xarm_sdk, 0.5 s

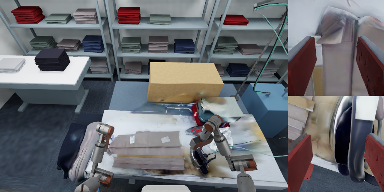R 450 -326 188, 0 0 -100, 32 -95 0, 45. L 505 377 99, 0 0 -100, 100 -1 0, 33. Camera -53 67 1291, 69 1 -72, 0 -100 -1
right.set_servo_cartesian([449.8, -325.6, 188.4, -179.8, 0.0, 18.9])
right.set_gripper_position(456)
left.set_servo_cartesian([504.6, 377.4, 98.7, 180.0, 0.2, 89.2])
left.set_gripper_position(337)

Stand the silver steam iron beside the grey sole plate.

right.set_servo_cartesian([452.4, -309.7, 202.4, -179.9, -0.1, 18.8])
right.set_gripper_position(458)
left.set_servo_cartesian([504.8, 377.2, 98.8, 179.9, 0.2, 89.3])
left.set_gripper_position(324)
